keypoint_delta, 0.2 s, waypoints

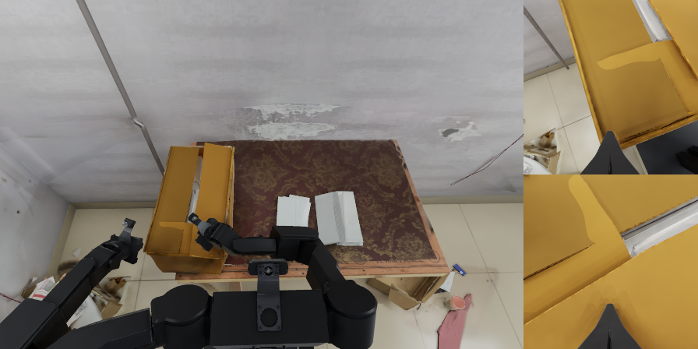R -206 1059 431, -58 74 35, 52 -1 86, 0. L -395 991 372, 23 76 60, 93 0 -36, 0. Camera 1309, 2 83 55, 100 -2 0

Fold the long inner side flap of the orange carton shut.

R495522496506507493506508493 L500500500
